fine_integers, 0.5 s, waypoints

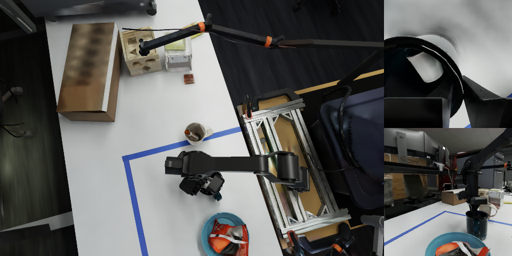R 352 -119 89, -5 6 -100, 61 -79 -8, 8. Camera 403 -43 1078, -7 -25 -96, -96 27 0
35190,-11906,8875,-28987,-9980,380,795

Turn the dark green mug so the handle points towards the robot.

36582,-10486,8823,-26626,-15379,764,0
